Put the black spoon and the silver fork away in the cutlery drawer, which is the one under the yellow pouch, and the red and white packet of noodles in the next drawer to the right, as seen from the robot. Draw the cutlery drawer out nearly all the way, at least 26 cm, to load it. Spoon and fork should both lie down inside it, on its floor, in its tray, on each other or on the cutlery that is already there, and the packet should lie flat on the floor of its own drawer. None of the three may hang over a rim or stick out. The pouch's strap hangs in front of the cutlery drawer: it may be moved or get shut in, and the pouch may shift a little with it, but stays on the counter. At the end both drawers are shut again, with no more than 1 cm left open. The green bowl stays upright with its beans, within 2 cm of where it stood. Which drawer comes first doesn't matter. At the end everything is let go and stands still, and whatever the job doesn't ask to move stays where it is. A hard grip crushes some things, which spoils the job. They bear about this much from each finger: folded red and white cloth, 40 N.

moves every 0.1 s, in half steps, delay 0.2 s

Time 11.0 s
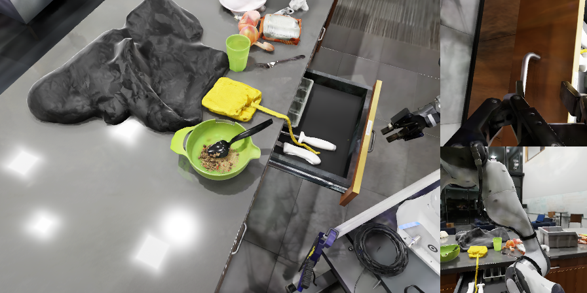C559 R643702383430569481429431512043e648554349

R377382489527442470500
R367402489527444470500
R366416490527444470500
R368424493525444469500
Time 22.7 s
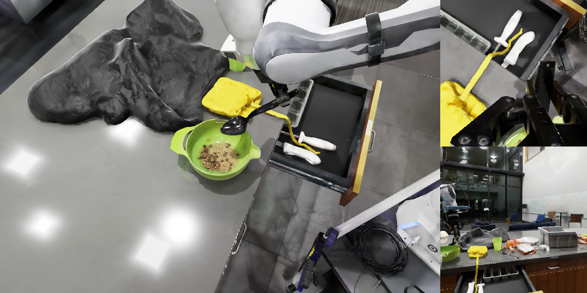C559 R542639367540591506511502401020e624546319

R593552538527576523490
R597550533528578524490
R596548529529578526490
R597548528529578526490
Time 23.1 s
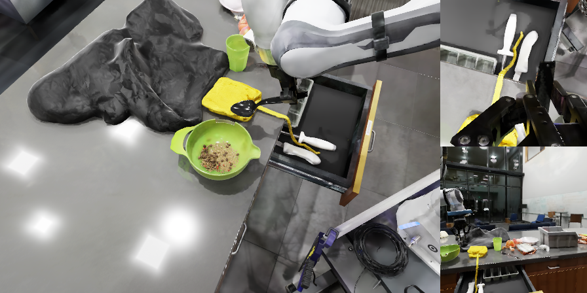C559 R553647375535594502474512404020e629545318

R597548528529578526490
R596548526529578526490
R595550527529578526490
R593550525531578525490
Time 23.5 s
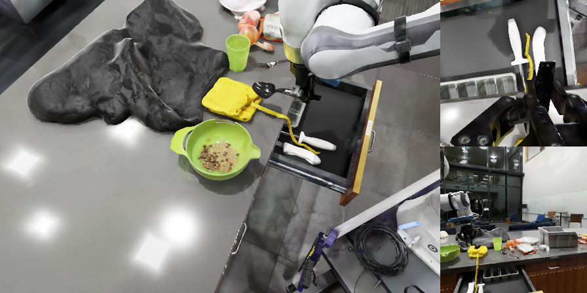C559 R565654382527596502438519424020e637543315

R595550527531578525490
R595548527529576523490
R597550530531576522490
R597552533531576522490
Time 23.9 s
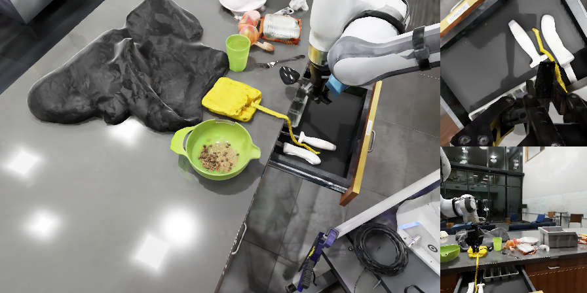C559 R577662388519598505411519458020e642542311

R595562532531576522490
R594572530531576522490
R591592529530574520490
R589610529529572519490
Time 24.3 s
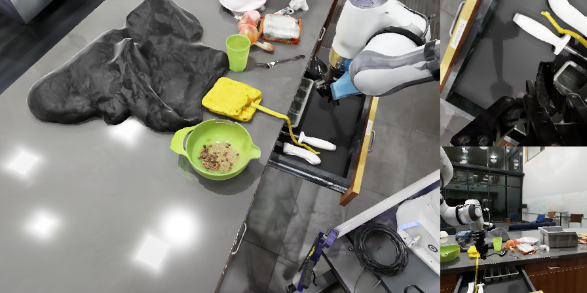C559 R591670395513598512401513498020e644542310

R572634524523560518490
R553654518516550515490
R528664507508532514490
R507670500502520513490
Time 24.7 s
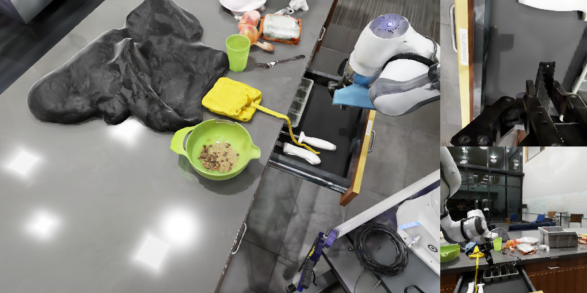C559 R605685401513596524406505533020e641544319

R490652497498510511490
R484636499497506510490
R483610497496502508490
R480588493496500508490
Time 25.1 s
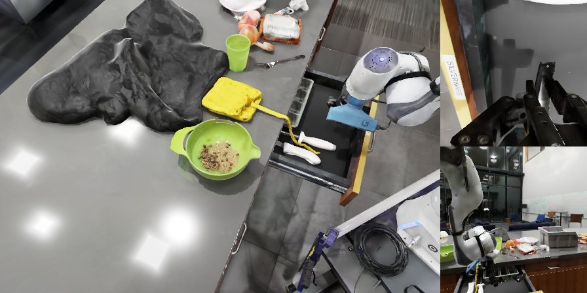C559 R609706403513596525409501541020e636549340

R477564489496498508490
R479548485496498508490
R481530481495496506490
R485516479495496506490
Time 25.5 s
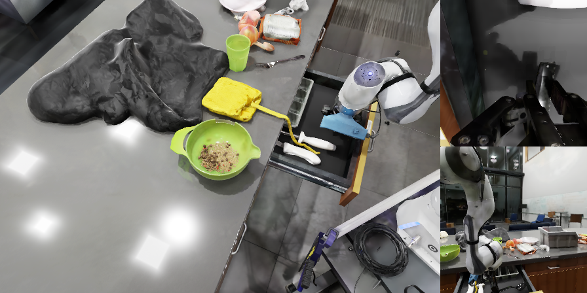C559 R608717405513596525409501542020e632557353

R485508476496496505490
R487502475498496507490
R487500472498496507490
R490502473496496505490
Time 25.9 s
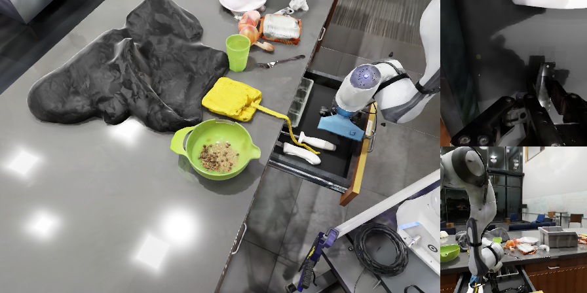C559 R607719405513596525409501542020e630559356

R491502474496498505490
R496500478
R499500486
R502498493
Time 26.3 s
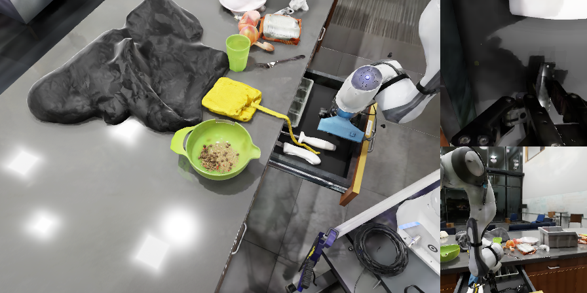C559 R606720403510597524409499541020e630559356

R502496499
R501496502
R501496502
R501496502
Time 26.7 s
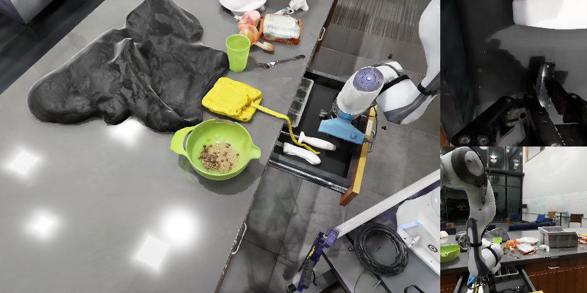C559 R606720402509597523409499541020e630559355

R501496502
R501496502
R501496502
R501496502
R501496502
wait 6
R502494499499500498514
R500486500499500498513
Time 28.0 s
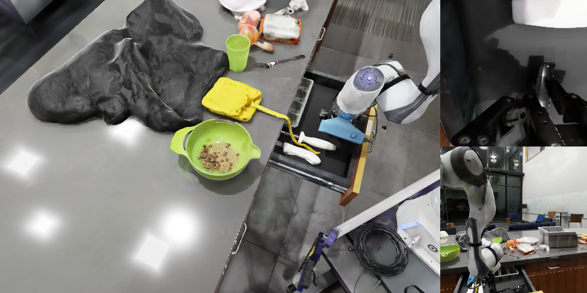C559 R606719402509597524409499541020e630558355

R499474498499500498513
R500464497499498498506
R500444493
R500426490
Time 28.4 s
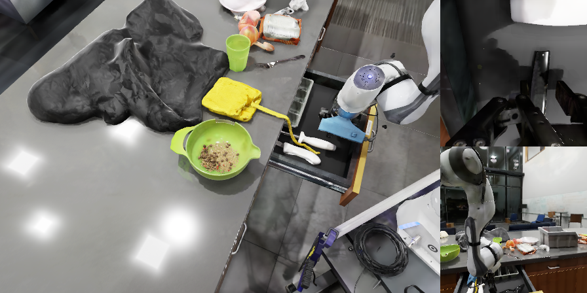C559 R606717402509597523409499542033e631556352

R499392488500494497500
R500362487500492497500
R498344504501472494500
R495336516500454490500
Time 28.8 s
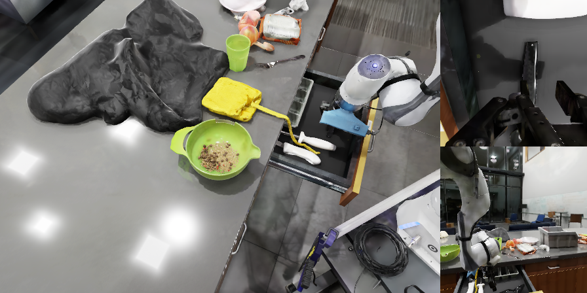C559 R603706402507597523409497541033e634550341

R491358534497434490500e536464364
R481378549496420488500e528480407
R471410559493412490500
R464434569490406490500
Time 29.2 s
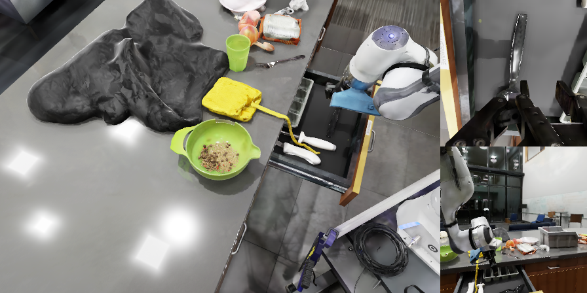C559 R602685408504597526402499520033e639544324

R458458578490406490500
R456474585489406488500
R453486587489408488500
R451496588487410490500
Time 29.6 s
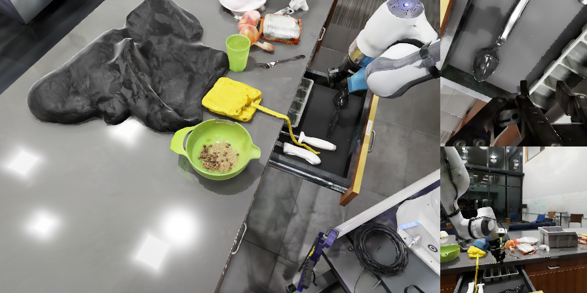C559 R598674418496597525403502476033e641543320

R449502590487412490500
R448504591486412491500
R446504592487412492500
R445504593487412492500
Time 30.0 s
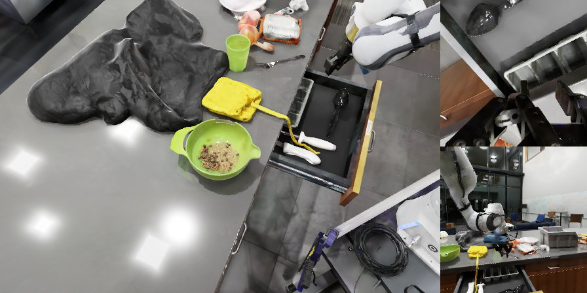C559 R593670429491597520422506437033e638544327

R444508596487414492500
R446510595487414492500
R441516596486412495500
R438518595485412496500
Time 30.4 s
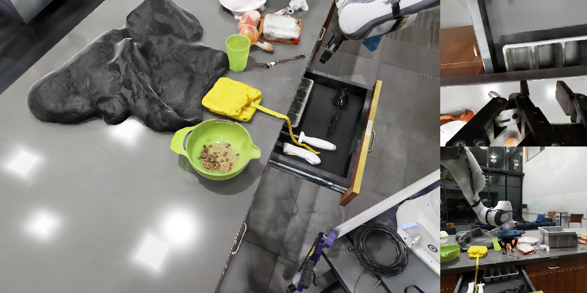C559 R588667441490599514456508411033e634548336

R436524595486412498500
R434526596486412498500
R433530594486414498500
R435534593486414498500
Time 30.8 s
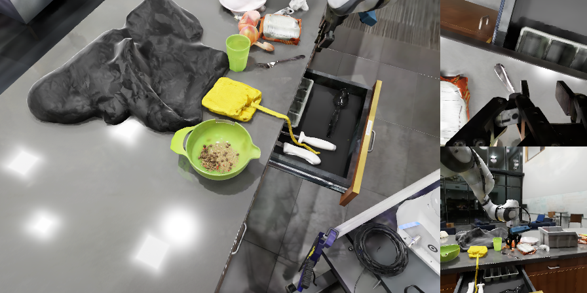C559 R583666453490599506497506400033e631554347

R448534571487438500500
R458532548490462500500
R470528527491480502500
R475522513491488502500
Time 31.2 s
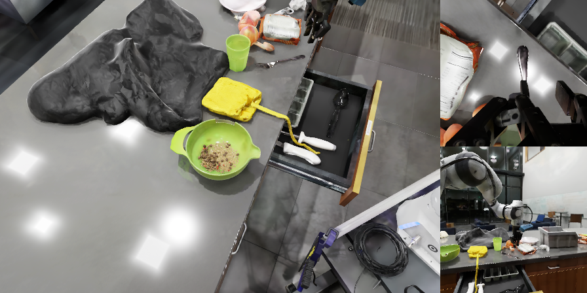C559 R578668463491600500529502404033e628561358

R478518504492492503500
R480518503492492503500
R482516503494494502500
R486512505
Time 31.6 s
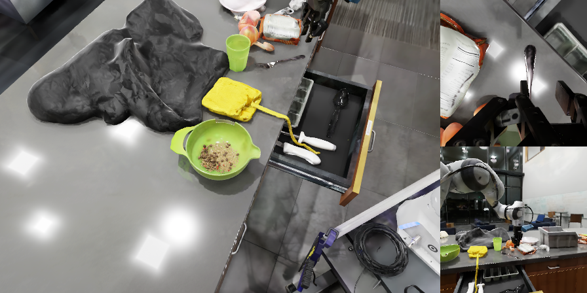C559 R576669464492600498532501405033e627564361

R491506504
R494500502
hold
R500496497
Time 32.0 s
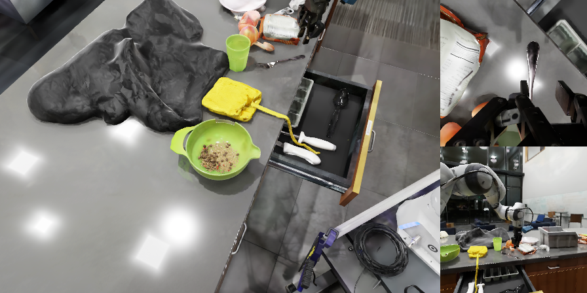C559 R575671465491600496534499406033e626566363

R501496494
R501498494
R501498494
R501498494
R501498494
R501498494
R502498496
R502498496
R502498496
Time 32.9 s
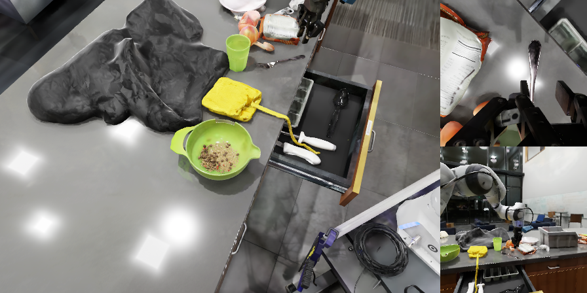C559 R574671465491599496534499406033e626566363

R502498496
R502498496
R502498496
hold
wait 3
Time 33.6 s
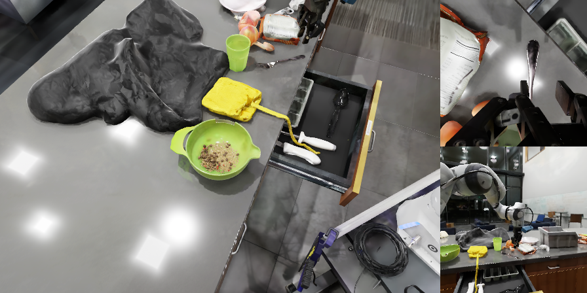C559 R575671464491599496534499406033e626566363

hold
R497532502
R494564502
R491584504
R487596510
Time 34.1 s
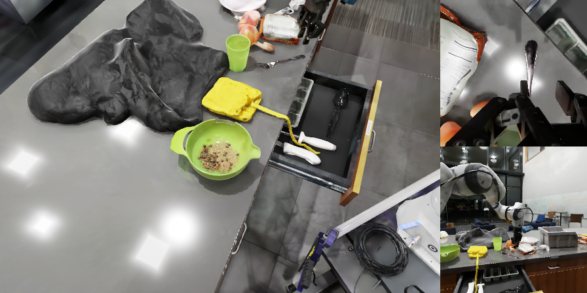C559 R575672463491599495534498406033e626566363

R484588512
R483576515
R485558516
R485544516
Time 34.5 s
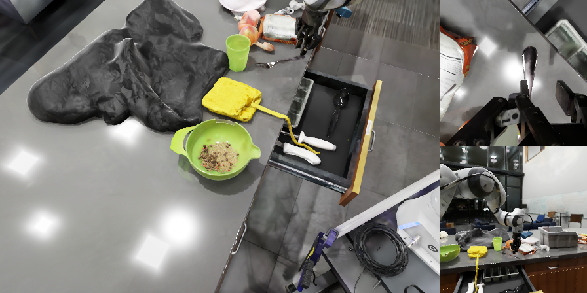C559 R575684462491599494533497406033e625569366

R487534517
R487530517
R487528517
R489528516
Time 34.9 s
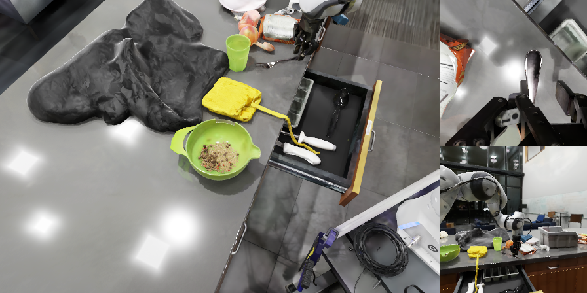C559 R574688462491599494533497406033e625571367

R489524516
R489522516
R489518516
R489516516
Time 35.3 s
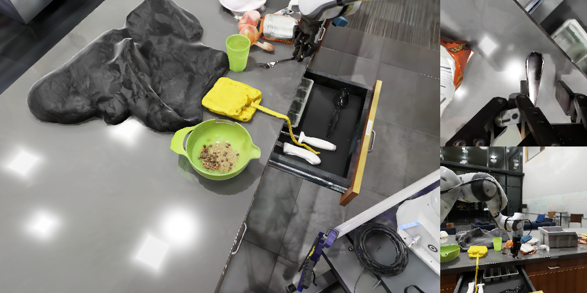C559 R574690462491599494533497406033e624572368

R489514516
R489514516
R491514514
R494512512
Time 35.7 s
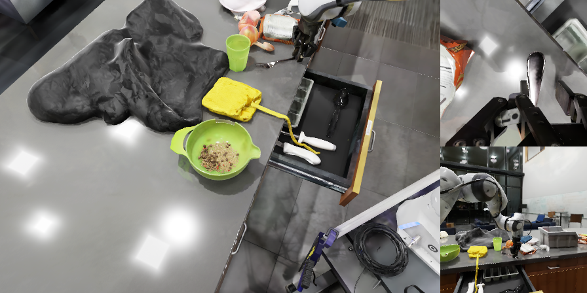C559 R573690463491599495533498406033e624572368

R496506511
R499502508
R501502504
hold
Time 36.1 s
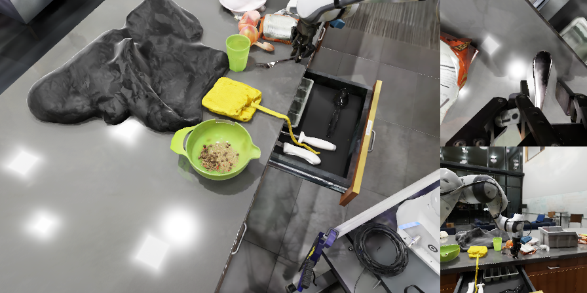C559 R572692464490599496534499406033e624573369

hold
hold
hold
R502502499500500500467
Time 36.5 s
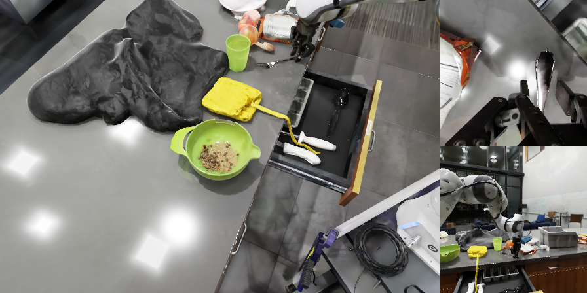C559 R572692464491599496534499406033e624573369

R502502499500500500467
R502502499500500500471
R502504499500500500480
R502504499500500500484
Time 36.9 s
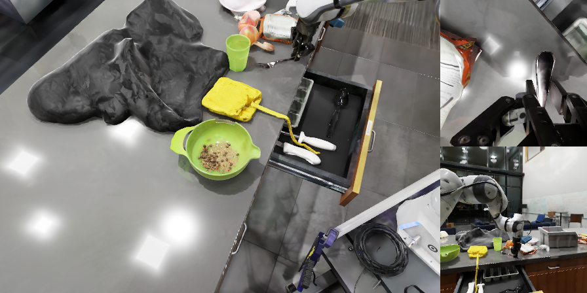C559 R572691464491599496534500406016e624573369

R502504499500500500484
R502504499500500500484
R502504499
R502504499
R502504499
R502504499
R502490499
R504478499
R504456499
R506436501
R507402500
R511372494
R514364489
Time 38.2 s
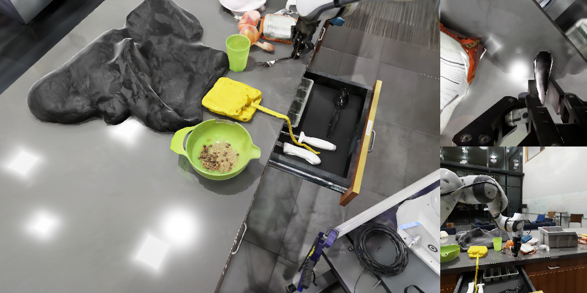C559 R572688466491600497535501406016e624572368

R514368485
R513404480
R510438480
R509464481
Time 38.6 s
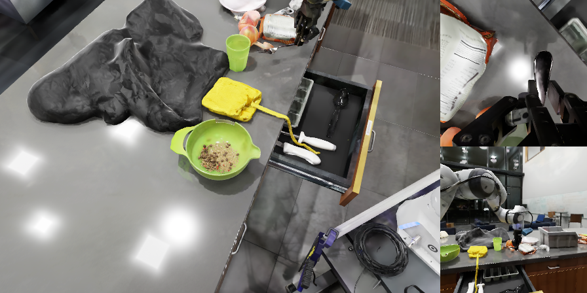C559 R573673467491600498535501406016e626568365

R507478482
R507480482
R505478484
R507478485
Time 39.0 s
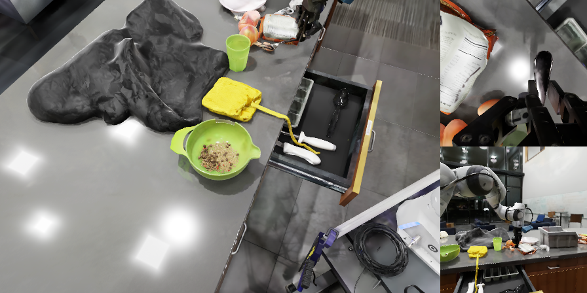C559 R573671466491600497535501406016e626567364

R504480489
R504484492
R502492493
R501500494
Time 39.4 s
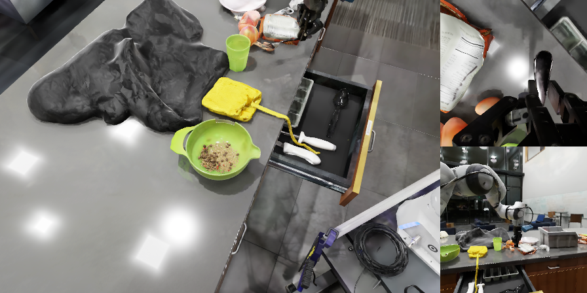C559 R574668465491599496534500406016e627566363

R499506496
R499506498
R501504502
R501502504
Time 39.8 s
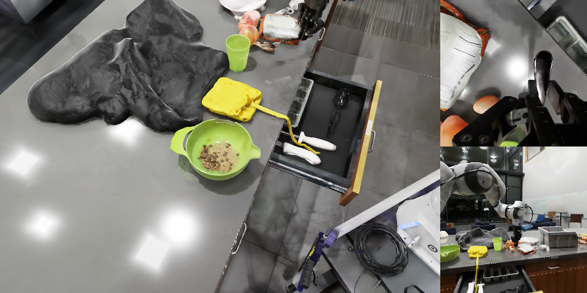C559 R574668464491599496534499406016e627565363

R499500506
R499500506
R499500506
R499500506
R499500506
R498500504
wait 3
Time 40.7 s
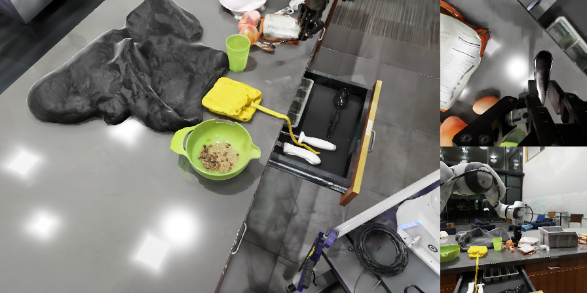C559 R574668464491599496534499406016e627565362

hold
R505504479500526500490
R510504460500550500490
R516506438500570500490
R519502421498578501490
R520498413498584501490
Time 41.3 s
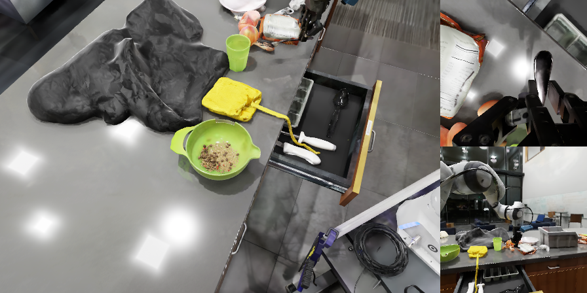C559 R575670463490600498516500401016e628563360

R521496410498586501490
R522494409500586503490
R522496409500586503490
R523496411500588503490
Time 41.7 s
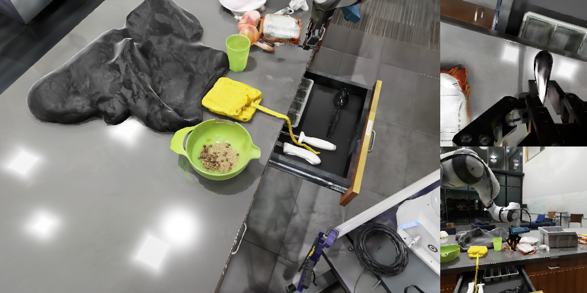C559 R577671453491600502475500403016e629557352

R523498411500588503490
R525498412500588503490
R526498414501586502490
R527500415500586500490
